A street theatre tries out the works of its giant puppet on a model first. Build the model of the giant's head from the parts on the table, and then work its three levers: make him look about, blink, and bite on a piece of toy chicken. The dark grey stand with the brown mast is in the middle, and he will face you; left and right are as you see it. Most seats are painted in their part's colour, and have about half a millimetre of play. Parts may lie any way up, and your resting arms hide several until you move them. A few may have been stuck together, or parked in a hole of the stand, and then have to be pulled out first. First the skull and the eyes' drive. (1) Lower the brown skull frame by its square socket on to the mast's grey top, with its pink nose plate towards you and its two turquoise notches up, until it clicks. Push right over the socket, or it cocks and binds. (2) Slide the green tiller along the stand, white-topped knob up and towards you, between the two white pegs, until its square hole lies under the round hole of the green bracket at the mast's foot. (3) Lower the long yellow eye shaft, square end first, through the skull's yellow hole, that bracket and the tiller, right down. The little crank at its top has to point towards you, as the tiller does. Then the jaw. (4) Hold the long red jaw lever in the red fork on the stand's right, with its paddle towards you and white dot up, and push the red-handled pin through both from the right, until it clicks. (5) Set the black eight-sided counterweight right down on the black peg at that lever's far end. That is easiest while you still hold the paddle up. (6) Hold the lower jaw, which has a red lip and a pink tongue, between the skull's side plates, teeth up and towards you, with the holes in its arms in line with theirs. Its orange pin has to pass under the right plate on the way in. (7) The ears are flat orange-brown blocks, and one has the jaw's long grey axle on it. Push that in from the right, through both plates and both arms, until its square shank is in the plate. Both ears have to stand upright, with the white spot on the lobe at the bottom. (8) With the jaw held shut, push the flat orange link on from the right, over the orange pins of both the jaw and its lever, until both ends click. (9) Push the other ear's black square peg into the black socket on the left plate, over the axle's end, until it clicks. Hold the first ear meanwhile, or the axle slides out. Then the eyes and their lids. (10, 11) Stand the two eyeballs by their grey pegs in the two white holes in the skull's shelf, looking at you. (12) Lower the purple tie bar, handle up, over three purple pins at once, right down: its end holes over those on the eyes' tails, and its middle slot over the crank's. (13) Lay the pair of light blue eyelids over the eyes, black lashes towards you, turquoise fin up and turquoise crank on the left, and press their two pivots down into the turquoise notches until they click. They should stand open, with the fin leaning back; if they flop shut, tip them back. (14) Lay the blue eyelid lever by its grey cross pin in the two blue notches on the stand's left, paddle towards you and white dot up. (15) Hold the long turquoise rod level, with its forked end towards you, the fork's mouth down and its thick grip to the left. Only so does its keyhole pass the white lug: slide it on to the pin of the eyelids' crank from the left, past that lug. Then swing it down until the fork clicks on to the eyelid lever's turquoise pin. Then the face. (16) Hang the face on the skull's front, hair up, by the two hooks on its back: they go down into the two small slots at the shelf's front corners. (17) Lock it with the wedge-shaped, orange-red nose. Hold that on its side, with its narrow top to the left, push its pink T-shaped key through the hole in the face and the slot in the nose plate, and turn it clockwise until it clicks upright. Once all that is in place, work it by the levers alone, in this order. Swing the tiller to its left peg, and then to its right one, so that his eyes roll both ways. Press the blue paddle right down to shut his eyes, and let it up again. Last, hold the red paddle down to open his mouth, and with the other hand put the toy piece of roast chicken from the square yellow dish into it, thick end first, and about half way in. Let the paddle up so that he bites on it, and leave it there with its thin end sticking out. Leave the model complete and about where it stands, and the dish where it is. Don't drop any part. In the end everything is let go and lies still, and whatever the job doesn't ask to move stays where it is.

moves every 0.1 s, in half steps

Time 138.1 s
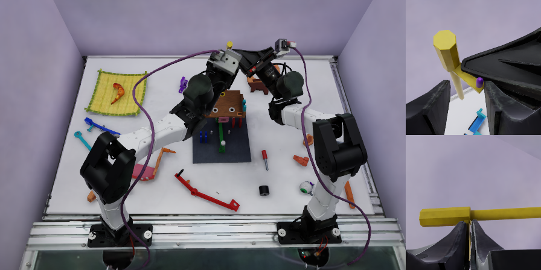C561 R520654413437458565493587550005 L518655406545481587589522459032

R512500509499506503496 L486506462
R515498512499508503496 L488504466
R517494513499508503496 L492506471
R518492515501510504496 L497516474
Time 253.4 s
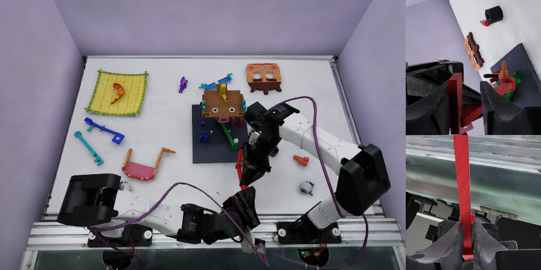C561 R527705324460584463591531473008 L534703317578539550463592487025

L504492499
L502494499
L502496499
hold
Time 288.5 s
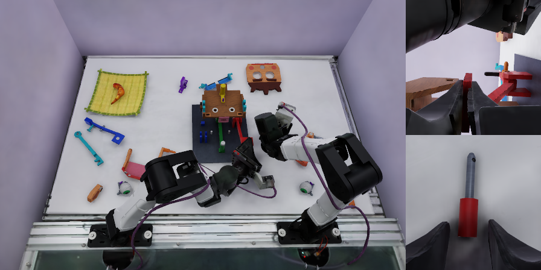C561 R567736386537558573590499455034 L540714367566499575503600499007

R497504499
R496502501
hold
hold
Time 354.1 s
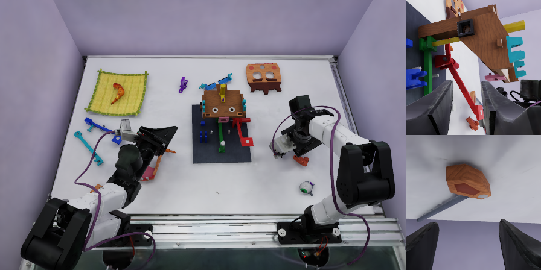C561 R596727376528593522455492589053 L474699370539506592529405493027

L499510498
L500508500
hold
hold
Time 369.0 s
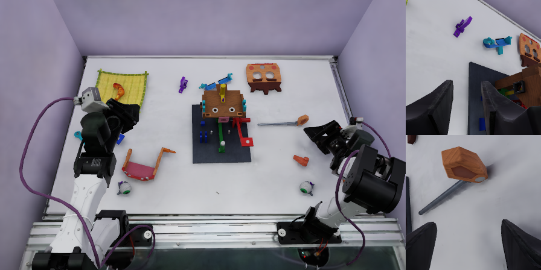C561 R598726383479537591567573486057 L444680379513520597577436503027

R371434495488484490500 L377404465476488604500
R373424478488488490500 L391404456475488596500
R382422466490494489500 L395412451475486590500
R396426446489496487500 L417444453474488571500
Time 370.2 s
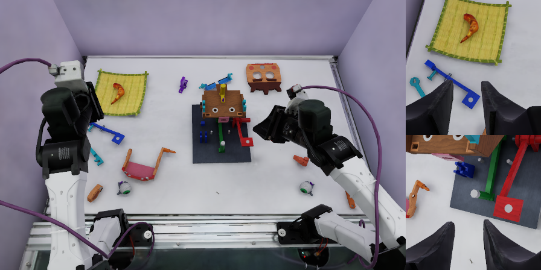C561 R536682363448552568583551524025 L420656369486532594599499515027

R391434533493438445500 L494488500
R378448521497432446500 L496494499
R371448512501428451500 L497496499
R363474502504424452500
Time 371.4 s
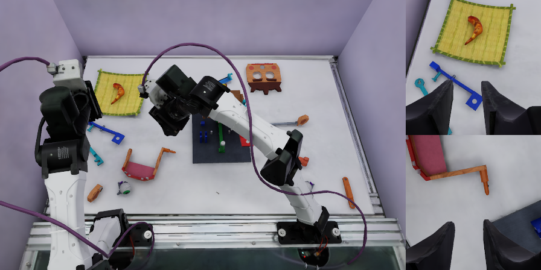C561 R467690361443580517542511590025 L420655369485531594599501516027

R388566472524482515500
R399572473524486519500
R404556475526490525500
R414548467525492529500
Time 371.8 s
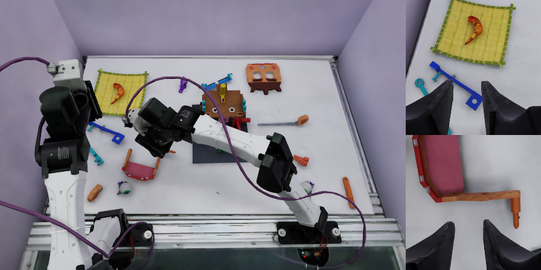C561 R456711352444581515535507594025 L420655369485531594599501516027

R422536456524492532500
R439528448522492531500
R446516445520494531500
R455492459518496532500
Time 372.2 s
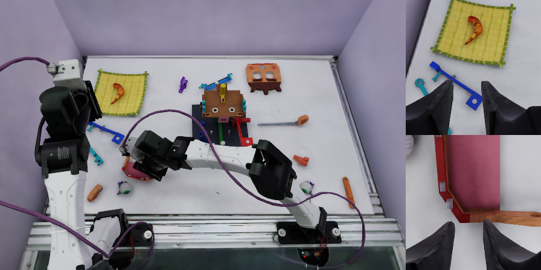C561 R453728342443581515529503596025 L420655369485531594599501516027

R462476471515498531500
R466452493513500529500
R471452502508502523500
R476452504507502519500
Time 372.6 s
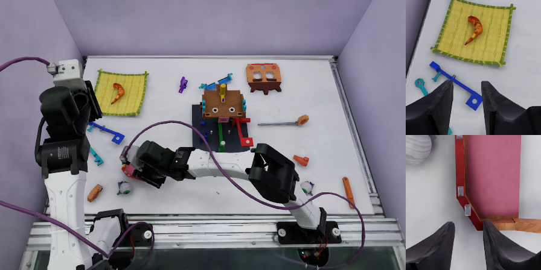C561 R451730338437576517527501596025 L420655369485531594599501516027

R479452506505502515500
R482454504505502515500
R482454504505502513500
R484456504505500513500
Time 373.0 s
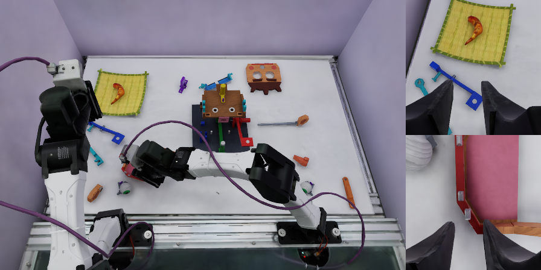C561 R450729338435574518528501596025 L420655369485531594599501516027

R488462502504500511500
R492472501503500508500
R496488501
R500504500
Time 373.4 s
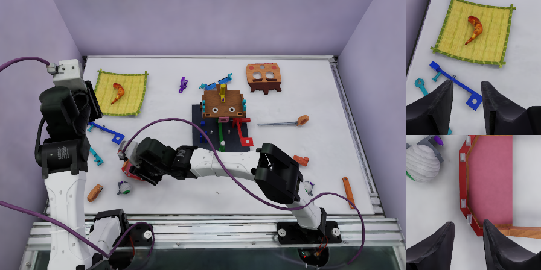C561 R448723339431570519528501596025 L420655369485531594599501516027

R502512499
R502512499
R502512499
R502512499
R502512499
R502512499
R502510499
R502510499
R502510499
R502510499
R502510499
R502508499
R500506500
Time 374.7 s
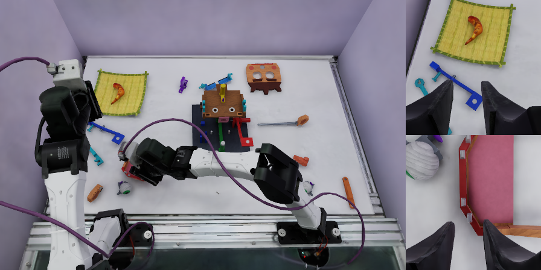C561 R448724339432571519528501596025 L420655369485531594599501516027

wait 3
R498496501
R498496501
R485508499503502501500
R472518499504502501500
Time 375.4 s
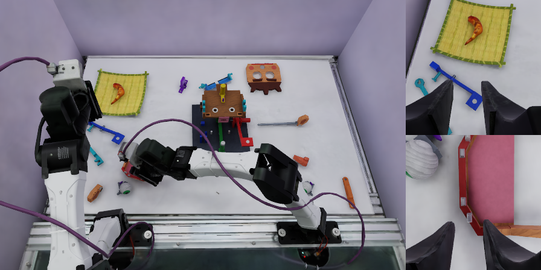C561 R448725339433572519528500596025 L420655369485531594599501516027

R462528501
R462532501
R472518504
R476508509
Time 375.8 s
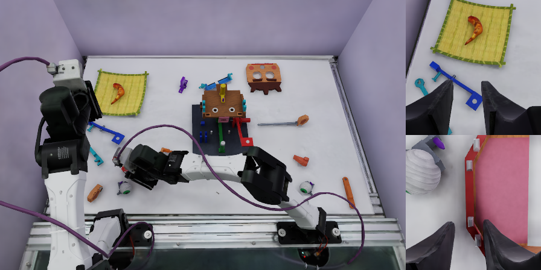C561 R444732338435573520528499596025 L420655369485531594599501516027

R476498511505502507500
R474498509505500507500
R479502507502500506500
R477502508502500506500
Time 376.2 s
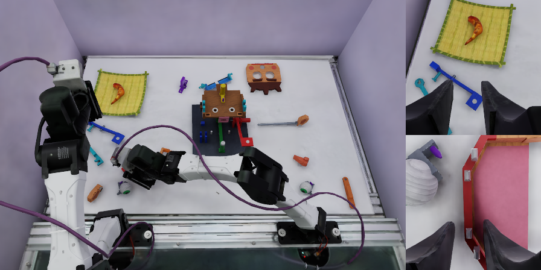C561 R442733339435573520529499596025 L420655369485531594599501516027

R477502506502500506500
R476500509503500508500
R479500506502500506500
R483498506502500506500
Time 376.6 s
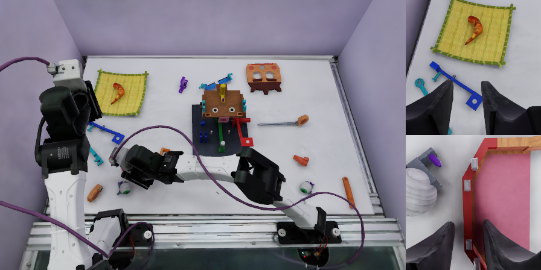C561 R440734339434573521529499596025 L420655369485531594599501516027

R487498505
R491498503
R492498503
R492498503
R492498503
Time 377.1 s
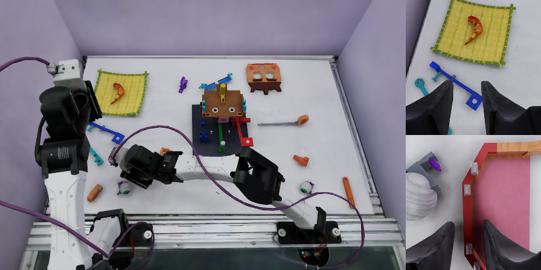C561 R439734340434572521529499596025 L420655369485531594599501516027

R494498502
R496498501
hold
hold
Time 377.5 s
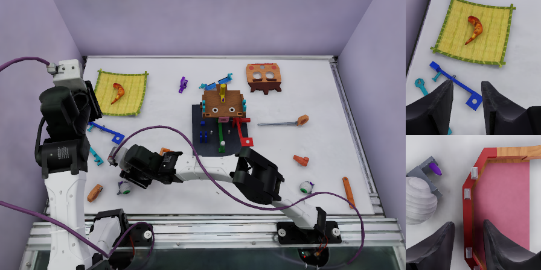C561 R439734340433571521529499596025 L420655369485531594599501516027

hold
hold
hold
R500500500500500500475
R500500500500500500475
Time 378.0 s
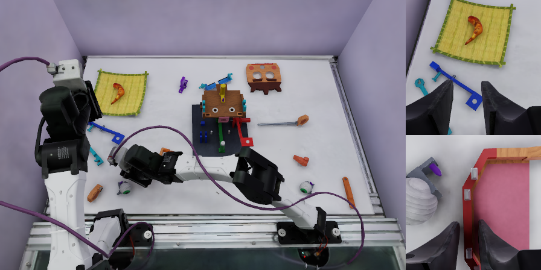C561 R439734340433571521529499596016 L420655369485531594599501516027

R500500500500500500484
R500500500500500500494
R502500499500500500494
R502500499500500500494
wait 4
R508484497501500496494
R514468497501500491494 L498500501
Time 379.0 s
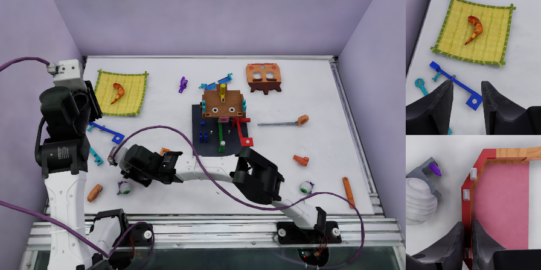C561 R439734340433571521529499596007 L420655369485531594599501516027

R527438503504498488494
R539408509506496487494
R557366524513494489494
R572324536519492493494
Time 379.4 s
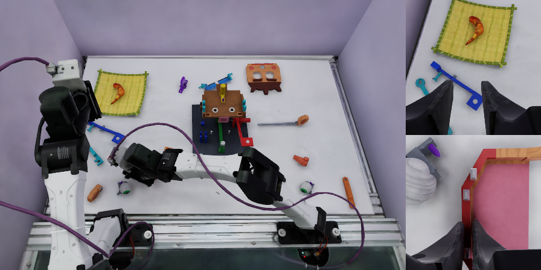C561 R444730339439577520527496596007 L419655369484531594599501517027

R583294542523490498494 L506492504505502496500
R588284551526490501494 L512484509510502492500
R600306547526490497494 L532470523521510475518
R609336537524490489494 L551458535532516459518
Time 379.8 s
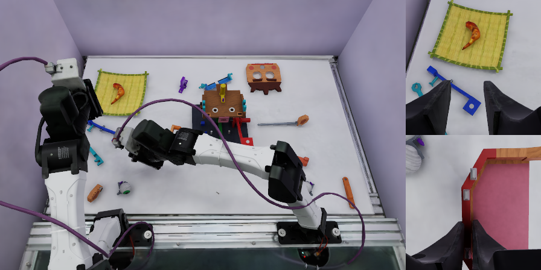C561 R453703345436573525524487596007 L420654370487528595599496515038

R621356524524488485494 L579450544540530439514
R630360519526486482494 L597442546547538424500
R640354518527486482494 L615434535545550414500
R646346516528486484494 L623426522544558410500
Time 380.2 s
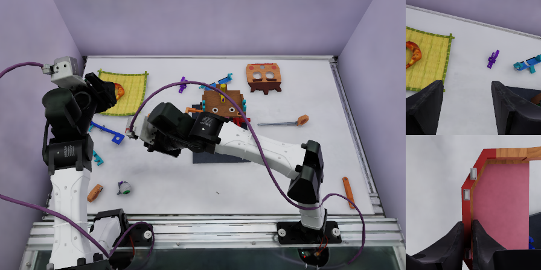C561 R468686348440574529517477596007 L432651377508512599593463497045

R650344510529486485494 L628416496540568409500
R653348505529486487494 L630414477535576413500
R651366499528488488494 L630422449528584418500
R643378495526488489494 L628428431522590424500
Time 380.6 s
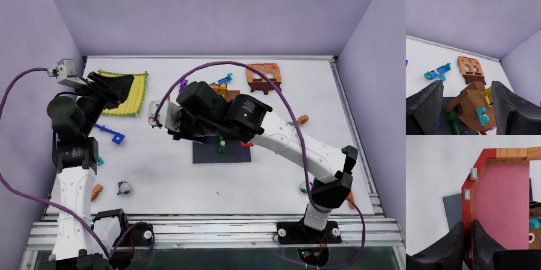C561 R486665349440572535512464593007 L448644377538489592565432465045

R619408493521492488494 L624454419512594434500
R595430493517494489494 L622472414507598442500
R566460495511496490494 L619508417496596453500
R546478498507496491494 L613532419488592460500
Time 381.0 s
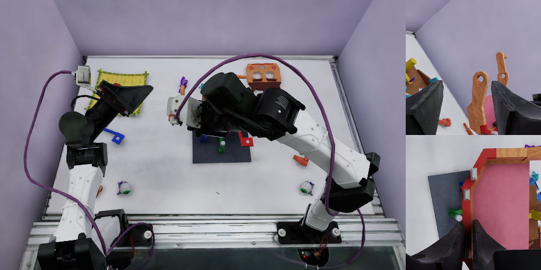C561 R496657348440571538508458590007 L464645368568473569524420445045

R534482500504498494494 L594542426485578469500
R529480503 L579542429483568476500
R526478501 L562528429489556483500
R524478502 L552520431491548486500
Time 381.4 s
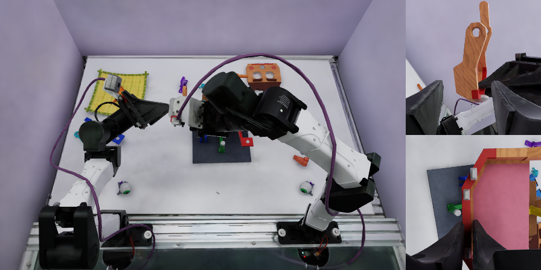C561 R498656348442572538507458590007 L476654360583471547497413451045

R520482501 L541522443490538491500
R515486499 L534522452489532493500
R510488499 L523512468492522494500
R504492499 L515506482492514496500
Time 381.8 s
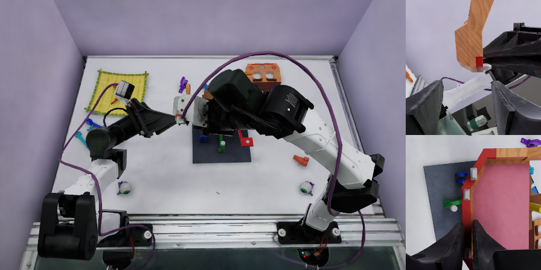C561 R500654348442571539506456590007 L480658354588470536488412455045

L509500488495508498500
L508498493495506498500
R498504501 L507500495493504498500
R498504501 L508502497493504498500
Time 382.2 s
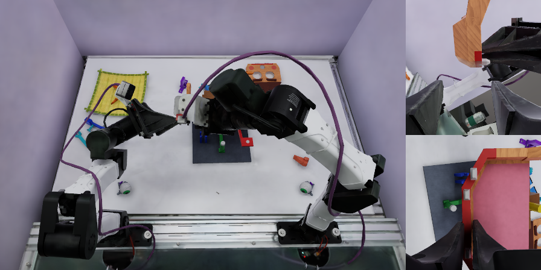C561 R500654348441571539507456590007 L480657353589469534487412454045

R498504501 L506504500493502498500
R498504501 L505504502493500498500
R498504501 L501504504
R498504501 L499502504
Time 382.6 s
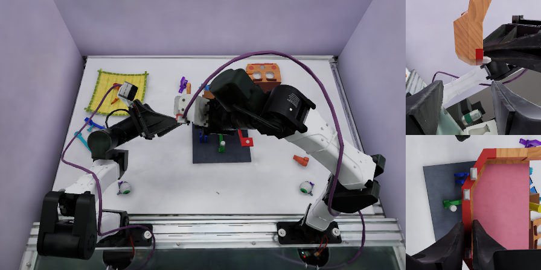C561 R500654348441571539507456590007 L481658352589469533486411456045

R498504501 L498500505
R498504501 L498496505
R498504501 L497496503
R498504501 L499494503
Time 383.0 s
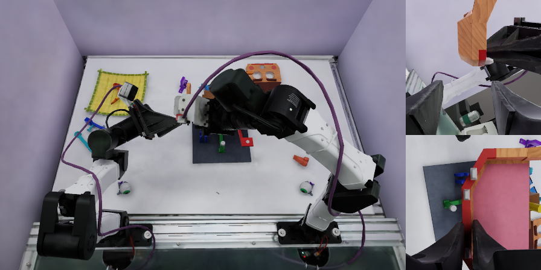C561 R500654348441571539507456590007 L481658353589470534486410458045

R498504501 L498496501
R498504501
R498504501
hold
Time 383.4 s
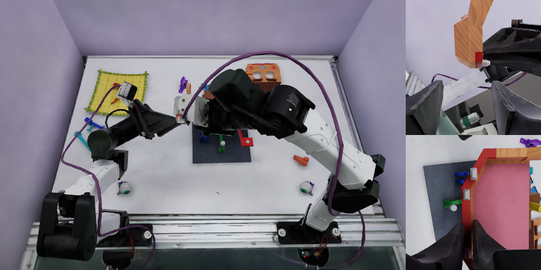C561 R500654348442571539506456590007 L481658353589469535486411458045

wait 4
L513498508
L527496516
L527496516499500498500
L528492520
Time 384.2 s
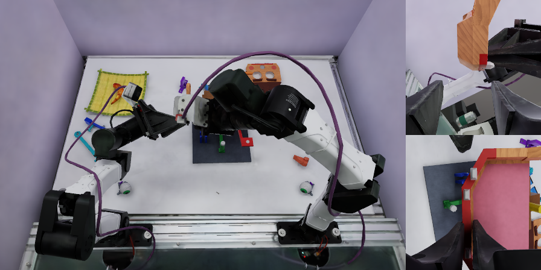C561 R500654348441571539506456590007 L484659353589469534484410460045

L525482521
L519478517507498502500
L518474515509500501500
L516474515509500501500
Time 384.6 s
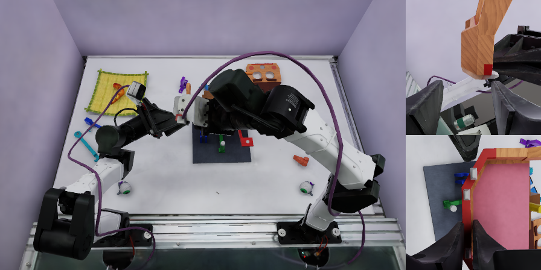C561 R500654348441571539506456590007 L486658354589470535484409461045

L515478514509500501500
L517478511509500501500
L514478510509498501500
L517476511509500501500
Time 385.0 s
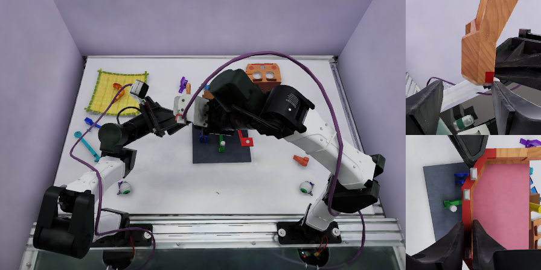C561 R500654348441571539506456590007 L488658355589470535484409462045

L517476511509500501500
L517474511511500500500
L516476509511500500500
L512478509511500500500
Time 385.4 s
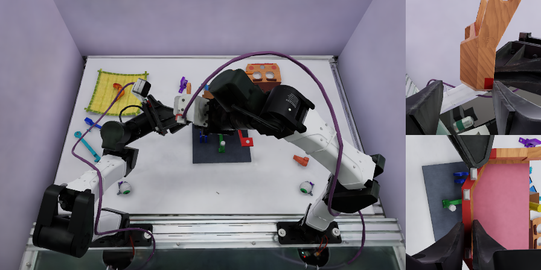C561 R500654349442571540507456589007 L489657356589470535484409462045

L511478507511500500500
R497500497 L510478503511502502500
R497500497 L508478504511502502500
R496500495 L507478502510502503500
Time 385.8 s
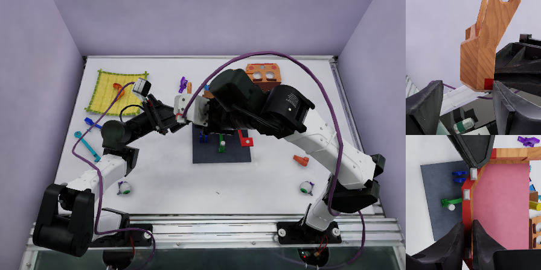C561 R500654349442571540507455589007 L490657356588470536484409461045

R497500497 L507480502509502501500
R497500497 L508482499509502501500
L504492499507502502500
hold
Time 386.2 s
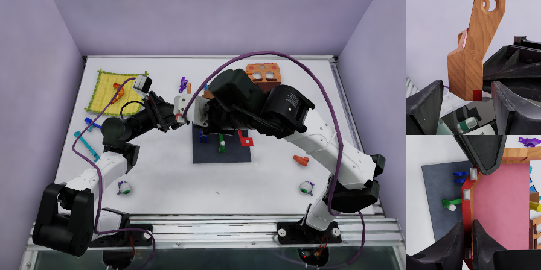C561 R500654348442571540507456589007 L491654357589468534484411458045

hold
hold
L499500498500502500460
L499500498500500500460
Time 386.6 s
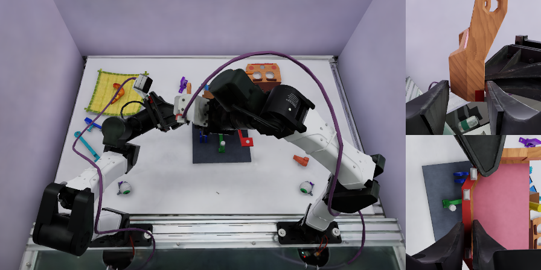C561 R500654348442571540507456589007 L491654357589469533485411458031

L499500498500500500467
L497498499500500500474
L497498499500500500474
L499498498500500500474
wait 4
R500500500500500500514
R500500500500500500512
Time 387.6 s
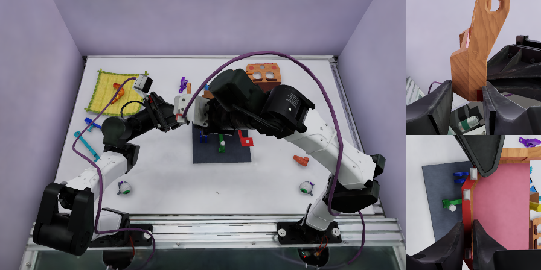C561 R500654348442571540507456589007 L491655357589469533485411458027

R500500500500500500510
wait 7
R504498499
R507498495500504500500
R509494495
R512492492
R516490492
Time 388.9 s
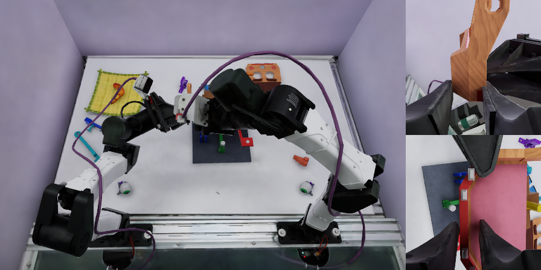C561 R500654348442571540507456589018 L491655356589469533485411458027

R518488491
R521486488
R523486487
R524488485
